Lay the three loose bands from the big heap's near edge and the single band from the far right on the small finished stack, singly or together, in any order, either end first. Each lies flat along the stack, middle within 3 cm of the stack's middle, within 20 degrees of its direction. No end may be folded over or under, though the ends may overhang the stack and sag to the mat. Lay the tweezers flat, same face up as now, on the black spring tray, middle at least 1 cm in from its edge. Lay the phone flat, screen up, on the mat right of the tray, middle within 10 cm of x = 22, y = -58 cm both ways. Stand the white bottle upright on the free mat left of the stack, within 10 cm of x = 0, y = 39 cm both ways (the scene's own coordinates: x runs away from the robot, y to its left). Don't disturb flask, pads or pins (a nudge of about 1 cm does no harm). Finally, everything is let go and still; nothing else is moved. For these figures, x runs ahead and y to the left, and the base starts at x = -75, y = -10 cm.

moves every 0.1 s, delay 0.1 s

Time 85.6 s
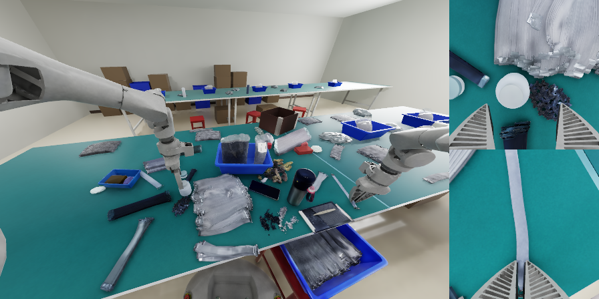C535 R670654349502600509596500473008e624541284 L441628358500600499537499407090e416492298 E500536

R501485499
R502477499
R501472500
R500464501
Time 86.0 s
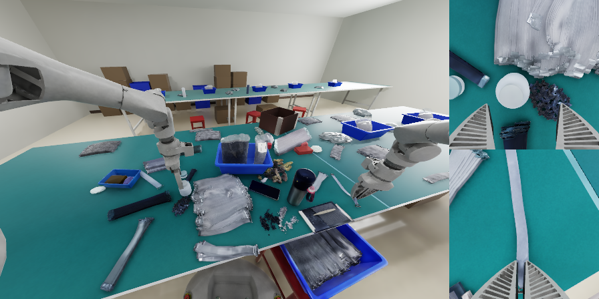C535 R670646349502600508596500473008e625536283 L441628358500600499537499407090e416492298 E500536

R500458501500499500492
R498450502500498500492
R496444502500497500492
R494443500500494501492
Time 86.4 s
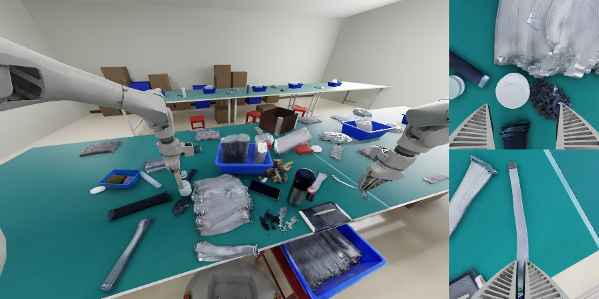C535 R670628349503600508597499476008e626526281 L441628358500600499537499407090e416492298 E500536

R492444498500492501492
R489450495498490500492
R486455493497488500492
R482462490495484499492
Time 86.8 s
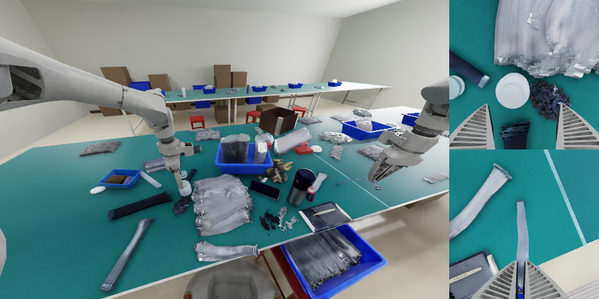C535 R667609346502600505600499490008e627514278 L441628358500600499537499407090e416492298 E500536

R479468487494481499492
R474476487492478499492e501482490
R473483486491477498492e500486492
R468493480489478498492
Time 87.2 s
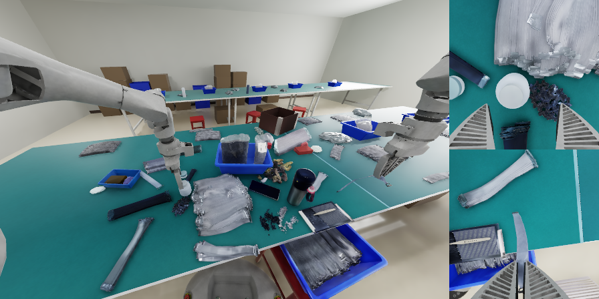C535 R658600340504600493598497520008e626504274 L441628358500600499537499407090e416492298 E500536

R469495478489476496492
R467495479490474496492
R466496478490473496492
R463496477491473495492e498485491
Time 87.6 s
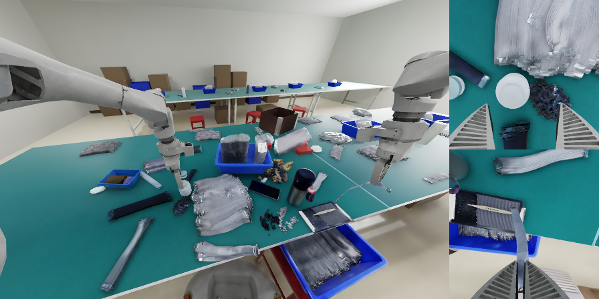C535 R644600330514597481585499553008e625497271 L441628358500600499537499407090e416492298 E500536

R461497476493474495492e498486490
R456498474495476497492
R457497475497477496492
R452497476498480497492
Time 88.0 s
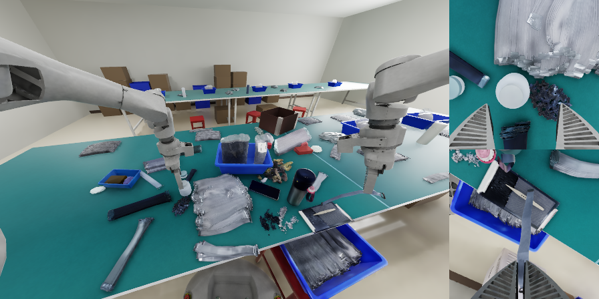C535 R626600320526594480560500580008e624491269 L441628358500600499537499407090e416492298 E500536

R447497477499481498492
R445498479500483500492
R443500480500485501492
R440502480500488502492e484495523
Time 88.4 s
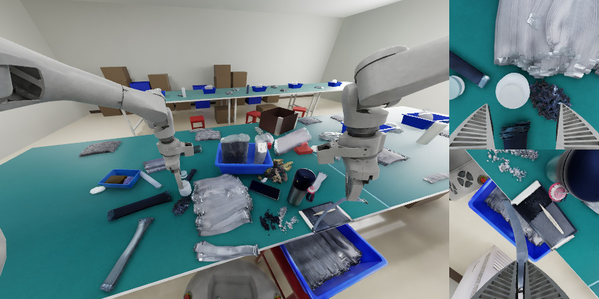C535 R601598313530595489538499593008e620488271 L441628358500600499537499407090e416492298 E500536

R440504478499490503492e474486526
R439502486501491503492
R437503488502491504492
R438504488501493504492
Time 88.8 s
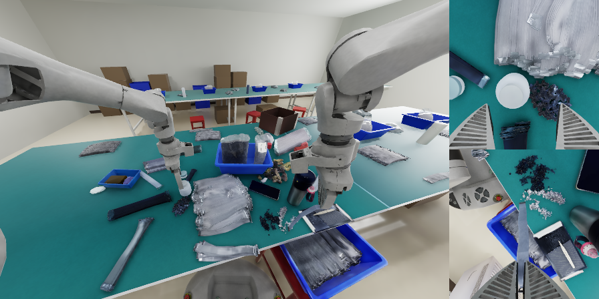C535 R574599304524597492527501596008e610483280 L441628358500600499537499407090e416492298 E500536

R435504492502494505492e452466511
R434503494502495506492e451467506
R434501496503496507492
R432502496503497507492
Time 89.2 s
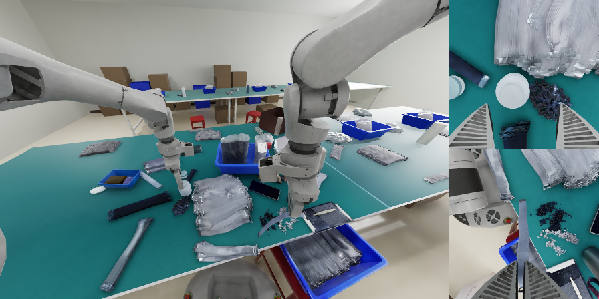C535 R546601300515599495521502598008e593474285 L441628358500600499537499407090e416492298 E500536

R432503495503497507492
R432503494503496508492
R432504492502497508492
R432505492501497507492
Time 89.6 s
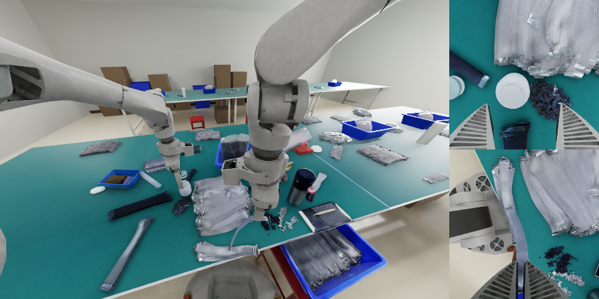C535 R518601297503600499518501598008e577470288 L441628358500600499537499407090e416492298 E500536

R433505492501497507492e464508514
R439505492501497507492e470511513
R446505491501497506492
R454504492501498505492
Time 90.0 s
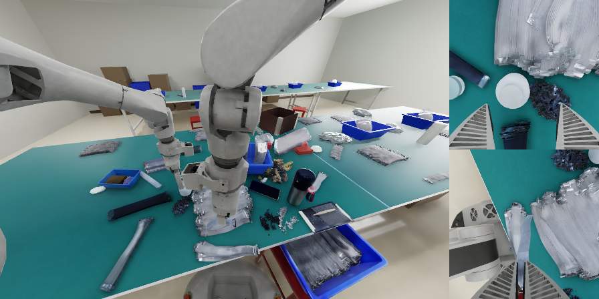C535 R493602295493600501514500599008e564471291 L441628358500600499537499407090e416492298 E500536

R461503493501498505492
R469502495500498504492e486510507
R475502495e488510508
R484502495500499501492
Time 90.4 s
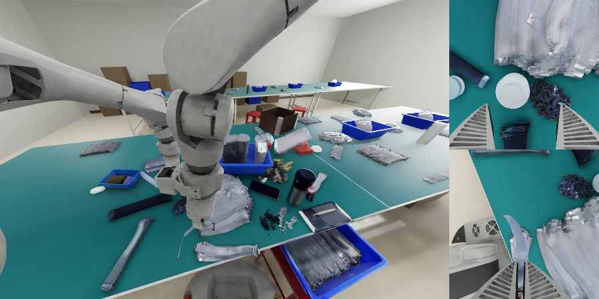C535 R479602293487599502513500599008e557473293 L441628358500600499537499407090e416492298 E500536

R490502496500499501492
R494501497
R496501498
R498501498
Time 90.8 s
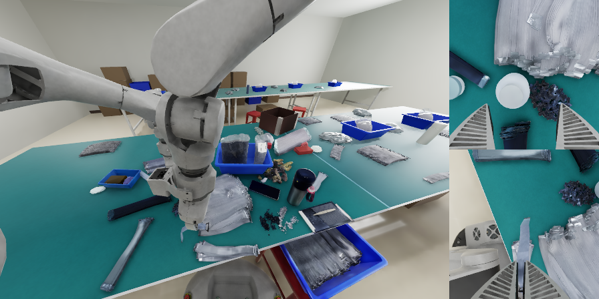C535 R477603293487599502512500599008e555475294 L441628358500600499537499407090e416492298 E500536

R498500498
R498500498
R498500498
hold
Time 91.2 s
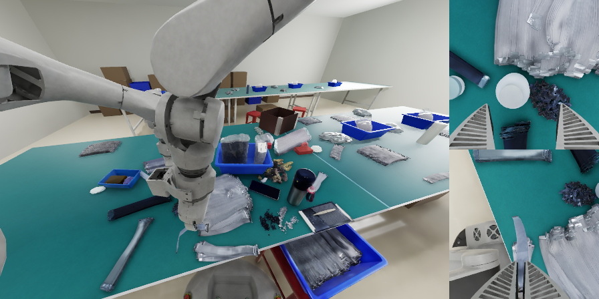C535 R477603292486599502512500599008e555475294 L441628358500600499537499407090e416492298 E500536

hold
hold
hold
hold
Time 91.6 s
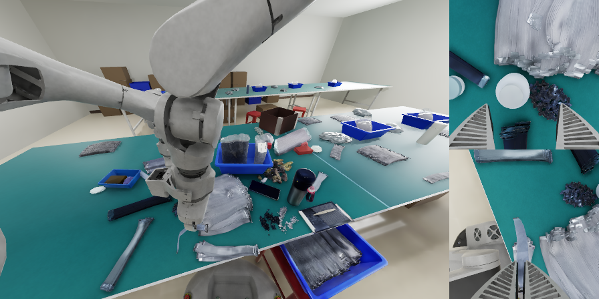C535 R476603292486599502512500599008e555475294 L441628358500600499537499407090e416492298 E500536

hold
R505508500
R510515500
R519521501
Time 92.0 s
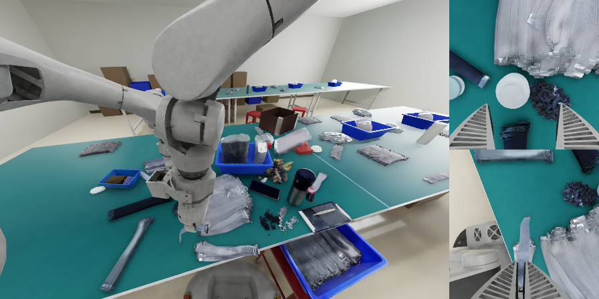C535 R478606292486599501512500599008e556476295 L441628358500600499537499407090e416492298 E500536

R524523502
R528518501
R530512500
R531508501e531507507
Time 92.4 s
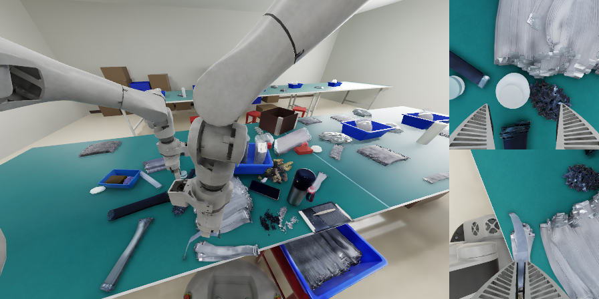C535 R489613292487599502512500599008e564478297 L441628358500600499537499407090e416492298 E500536

R532506501e534508506
R533509500
R532512500
R528519500
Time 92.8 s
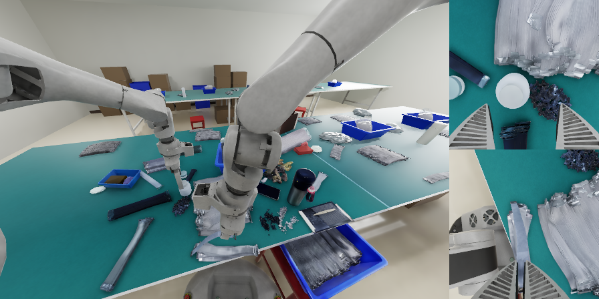C535 R502617292487599502512500599008e575481299 L441628358500600499537499407090e416492298 E500536

R527525500
R523530498
R520532497e518530514
R517531497e516531513
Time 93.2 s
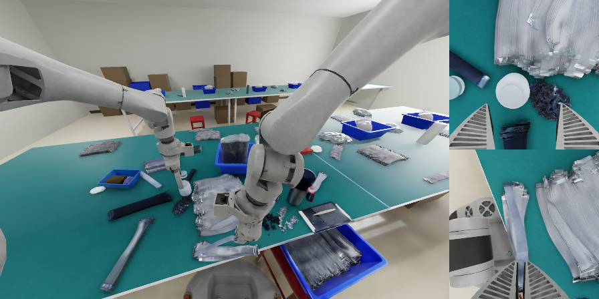C535 R512628293487599503512499599008e583488302 L441628358500600499537499407090e416492298 E500536

R515530496
R513526497
R512524497
R510521497
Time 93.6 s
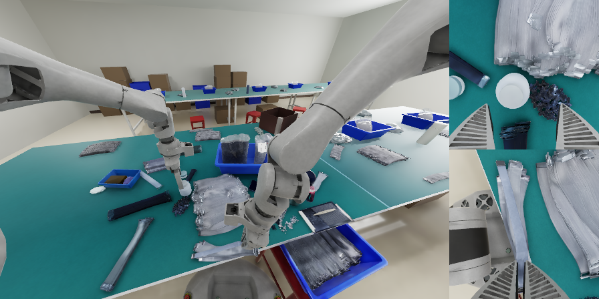C535 R518639292487599502512500599008e587498306 L441628358500600499537499407090e416492298 E500536

R508519497
R507517498
R506516499
R505515500
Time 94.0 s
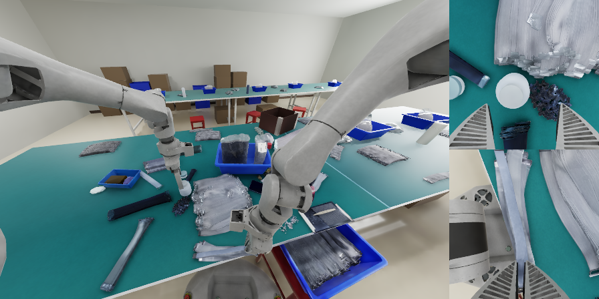C535 R521646292486599502512500599008e589504307 L441628358500600499537499407090e416492298 E500536

R504514500e507517503
R502508500e506512502
R503503500
R502501501
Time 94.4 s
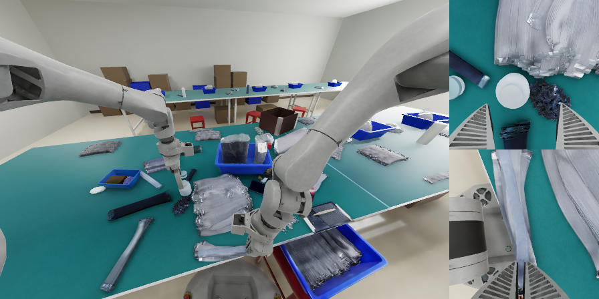C535 R521649291486599501512500599008e590508308 L441628358500600499537499407090e416492298 E500536

R502501501
R502501501
R502500501
R502500501
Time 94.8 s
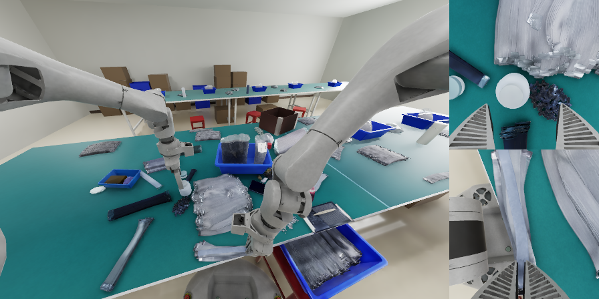C535 R522649292486599502512500599008e590508308 L441628358500600499537499407091e416492298 E500536

hold
hold
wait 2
R501500500500500500540
R500499500500500500540
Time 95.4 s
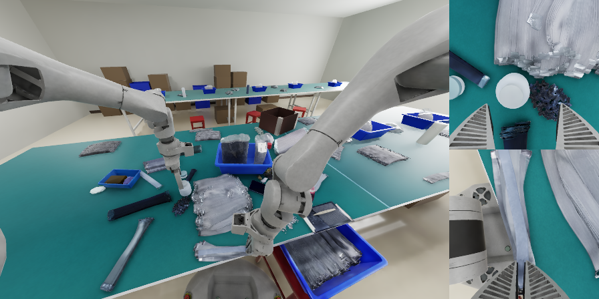C535 R522649292486599502512500599018e591507308 L441628358500600499537499407091e416492298 E500536

R500490500500500500540
R500481500500500500540
R505476512500502501540
R510476524500504501523
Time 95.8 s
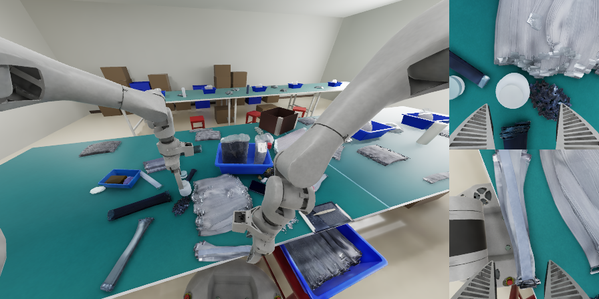C535 R523644293486599501512501599084e594503305 L441628358500600499537499407091e416492298 E500536

R516478540501506501507
R520480551502507502500
R522481555502507502500e535500477
R521482554502508502500e531505480
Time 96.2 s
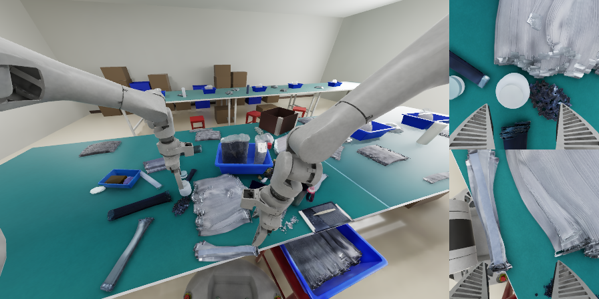C535 R531636310485599503520500598090e604498297 L441628358500600499537499407091e416492298 E500536

R522485553501508503500
R524488553501508503500
R526491553501508502500
R527494552501508502500
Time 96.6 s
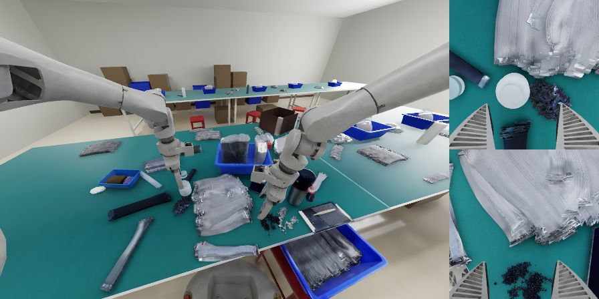C535 R541631330482598506530500595090e613501291 L441628358500600499537499407091e416492298 E500536

R528498551501508502500e512516496
R527502550501507503500e510520499
R528506545500508503500
R527507545500507503500
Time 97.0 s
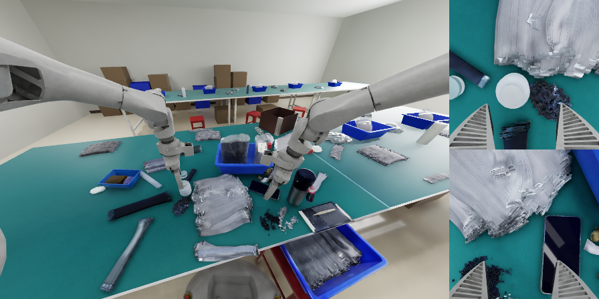C535 R554631351480598509540500592090e616505290 L441628358500600499537499407091e416492298 E500536

R522506538500506502500
R517506531500505501500
R510505521e501513504
R505503514501501501500e502511502
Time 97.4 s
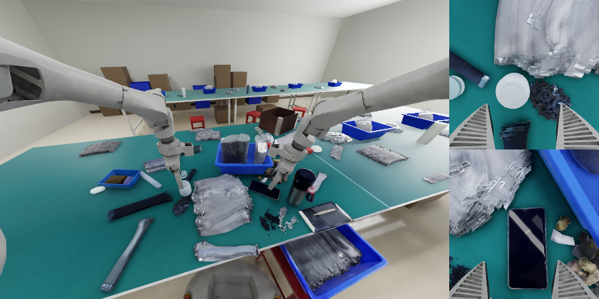C535 R562632364480597511545499589090e615509292 L441628358500600499537499407091e416492298 E500536

R504504504
R501503501
R499502500
hold
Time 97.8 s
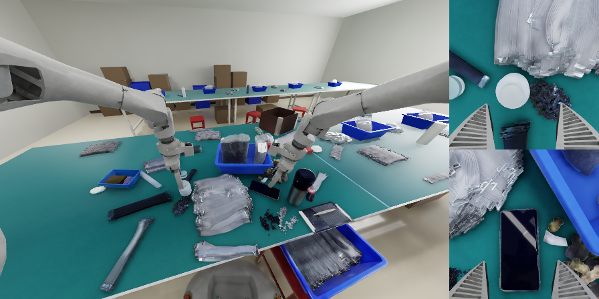C535 R563633365479597511546500589090e615512293 L441628358500600499537499407091e416492298 E500536

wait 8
R497508500
R494516501
R489525503
R486532503500499501500
R488531501
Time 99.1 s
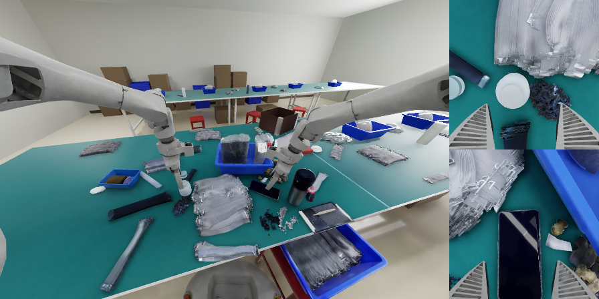C535 R559642366479597511546500589090e614516296 L441628358500600499537499407091e416492298 E500536

R492527501
R495523501
R497521500e499519503
R498516500e500516502
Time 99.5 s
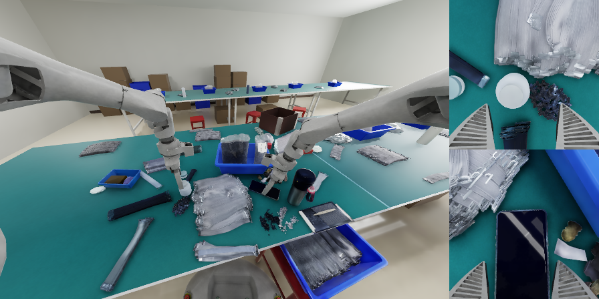C535 R556651367478597511545500590090e612522299 L441628358500600499537499407091e416492298 E500536

R504514498
R504510500
R502507501
R500503502
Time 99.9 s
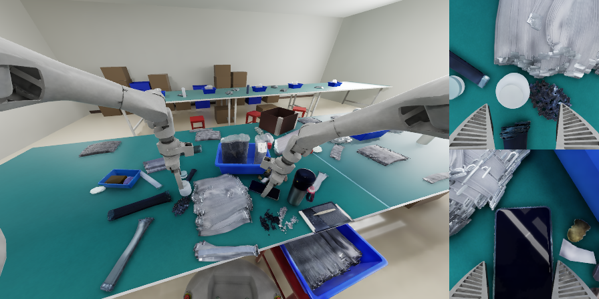C535 R557656366478597510545501589090e611526299 L441628358500600499537499407091e416492298 E500536

R500501502
R500500502
R500500502
R500500502
R500499502
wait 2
R500500501500500500493
R500500501500500500493
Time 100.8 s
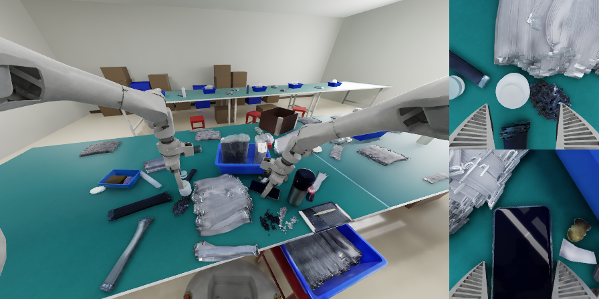C535 R557656366478597511545500589087e611526299 L441628358500600499537499407091e416492298 E500536

R500500500500500500486
R500500500500500500486
R500500499499500500486
R500500499499500500493
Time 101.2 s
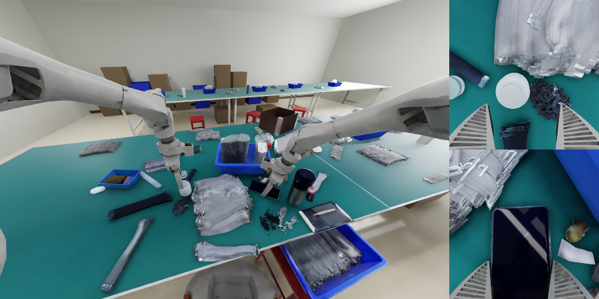C535 R557656366479597511545500589079e611526299 L441628358500600499537499407091e416492298 E500536

R500500500500500500493
R500501499500500500493
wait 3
R500491500
R500482500
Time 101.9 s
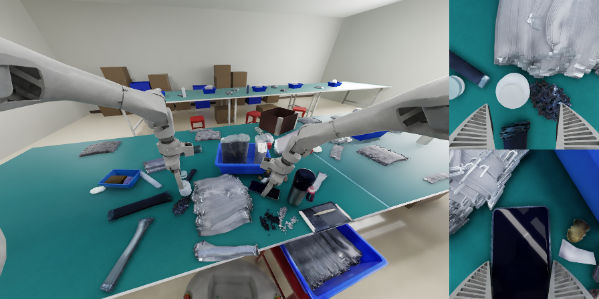C535 R557655366478597511545500589079e611525299 L441628358500600499537499407091e416492298 E500536

R501474500
R501471498
R502463495
R503455492
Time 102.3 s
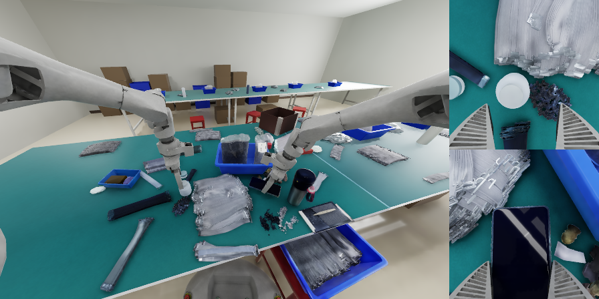C535 R557644365478597511545500589079e613519297 L441628358500600499537499407091e416492298 E500536

R502445495499504498490e505477490
R502440498498507496490e498477496
R502439499497507495490
R503439499497507495490
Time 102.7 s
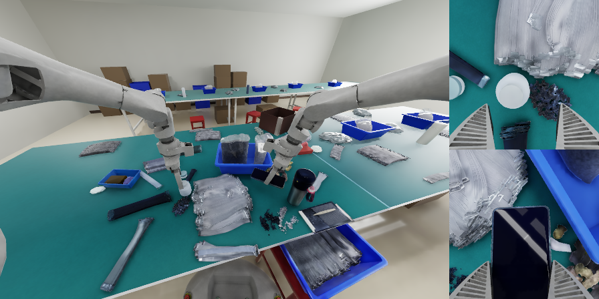C535 R557622363483598509551501586079e613509294 L441628358500600499537499407091e416492298 E500536

R505437502498507495490
R508438502498507495490
R524448501498510496490
R540459499498514497490
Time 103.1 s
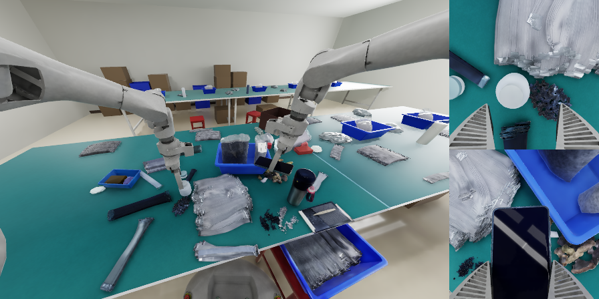C535 R561599364490599507560500580079e609499293 L441628358500600499537499407091e416492298 E500536

R554477497498515498490
R558489497499514499490
R560495497500514499490
R559496497500514500490
